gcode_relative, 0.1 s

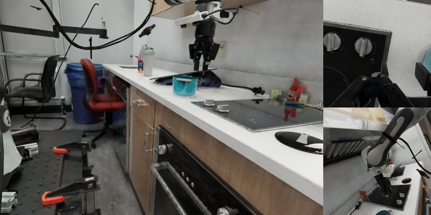R 630 148 127, -2 -4 -100, -16 99 -3, 44. Camera 204 -479 170, 39 88 -27, 92 -38 6

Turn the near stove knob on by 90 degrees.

G91 G1 X0.7 Y-10.1 Z-4.0 A-0.1 B0.2 C-1.4 S43.8
